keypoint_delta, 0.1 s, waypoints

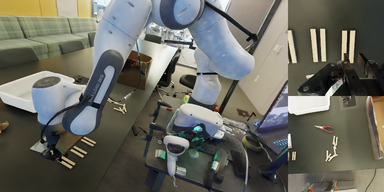R -248 555 365, -1 100 0, -39 -1 -92, 21. Camera 599, 8 51 86, 99 -16 0

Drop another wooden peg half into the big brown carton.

R526467565500500498504501506
